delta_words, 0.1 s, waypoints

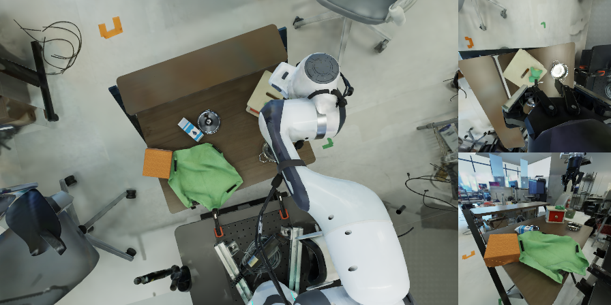R 192 881 204, 2 100 0, 17 0 -98, 50. Camera 1126, 0 100 6, 100 0 0

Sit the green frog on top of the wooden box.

R left 3 up 10 near 25 ccw 2 tipleft 1 open 1
